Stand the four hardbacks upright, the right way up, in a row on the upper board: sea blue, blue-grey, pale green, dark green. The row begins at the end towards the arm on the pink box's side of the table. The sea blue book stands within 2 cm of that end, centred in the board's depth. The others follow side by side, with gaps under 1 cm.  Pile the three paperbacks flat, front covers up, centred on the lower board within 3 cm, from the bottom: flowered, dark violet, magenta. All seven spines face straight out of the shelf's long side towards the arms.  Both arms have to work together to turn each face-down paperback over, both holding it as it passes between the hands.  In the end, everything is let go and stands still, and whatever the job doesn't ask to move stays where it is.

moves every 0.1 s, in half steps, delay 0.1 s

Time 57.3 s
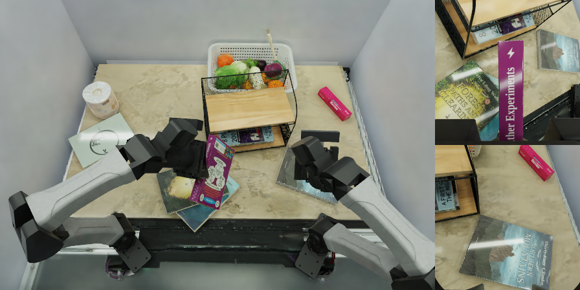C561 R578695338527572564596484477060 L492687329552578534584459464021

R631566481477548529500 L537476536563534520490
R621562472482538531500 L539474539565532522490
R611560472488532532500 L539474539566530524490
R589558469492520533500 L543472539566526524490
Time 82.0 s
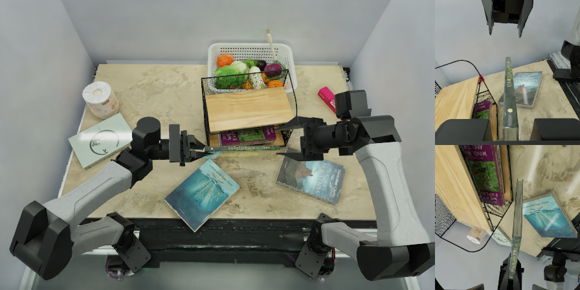C561 R539661343441575531502540408060 L499682348598516510505531405008

L504440503523504489492
L504444501519504490492
L502456500513504492492
L502474498507504495492
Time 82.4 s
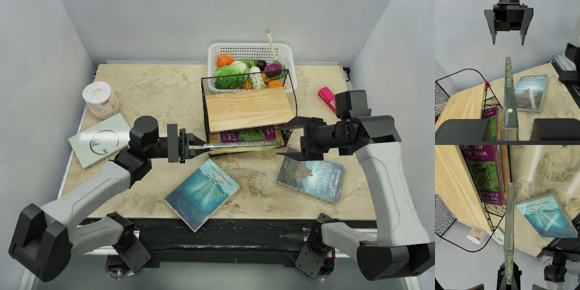C561 R539661343441575531502540408060 L499677349599512511506538408008

L502492498
hold
hold
L498502502
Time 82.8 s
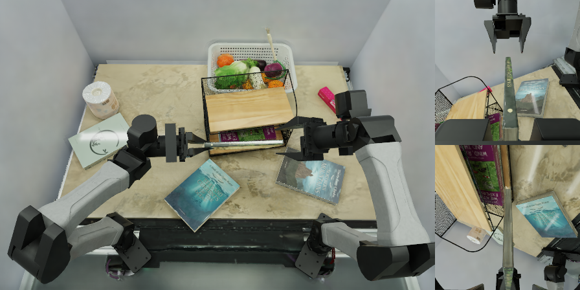C561 R539661343441575531502540408060 L500674349599510509505540408008

L499502504
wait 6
R480504501502500498500
R458510501501502494500
R454522502497506492500
R465538507493514493500
